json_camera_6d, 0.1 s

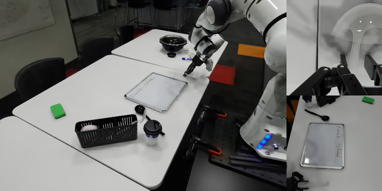R 309 -157 1308, -47 59 66, -38 54 -75, 33. Camera 655, 0 -81 -59
{"arm": {"position": [0.309, -0.157, 1.308], "rotation": [0.797, 0.603, 0.025, -0.384, 0.539, -0.749], "gripper": 0.033}}

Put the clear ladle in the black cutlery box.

{"arm": {"position": [0.306, -0.160, 1.309], "rotation": [0.799, 0.600, 0.024, -0.383, 0.539, -0.750], "gripper": 0.033}}
